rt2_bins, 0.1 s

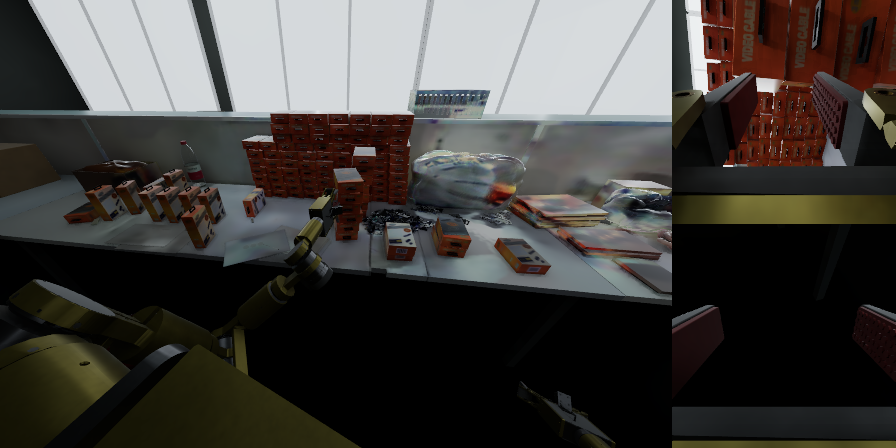R 560 -431 -223, 74 -2 -67, -2 -100 0, 83. L 689 329 240, 98 18 -7, -5 -12 -99, 40. Base. Head 25 33. Camera 50 25 587, 76 36 -55, 42 -91 -1

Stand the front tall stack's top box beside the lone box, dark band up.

0 128 128 128 128 128 128 0 122 116 132 135 124 125 134 128 128 128 128 128
